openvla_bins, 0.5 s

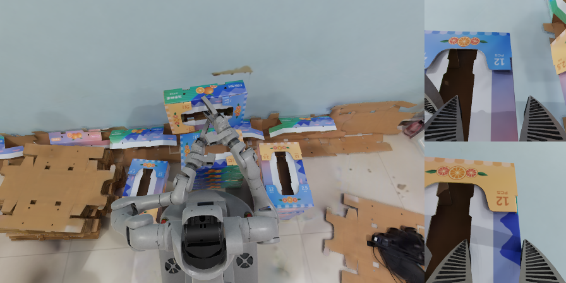R -39 -178 1149, -55 -75 36, 1 -44 -90, 95. L -18 -69 1268, 34 -79 51, 2 55 83, 118. Camera 1746, -1 -50 -86

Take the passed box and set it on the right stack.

156 149 121 110 111 128 188 127 177 118 154 121 139 255
